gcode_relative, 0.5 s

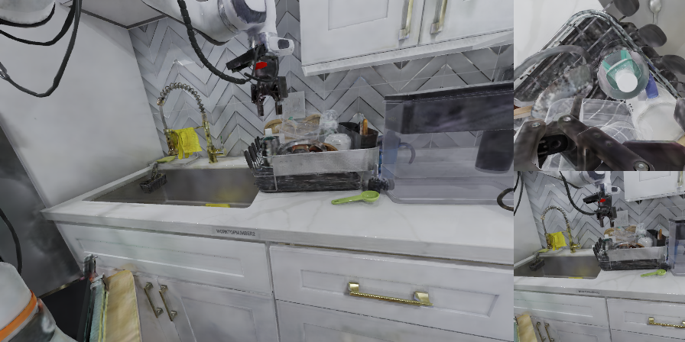R 643 94 235, -1 0 -100, 0 100 0, 87. Camera 238 -394 273, 53 78 -33, 80 -59 -12

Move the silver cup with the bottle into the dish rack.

G91 G1 X-0.6 Y0.3 Z-0.1
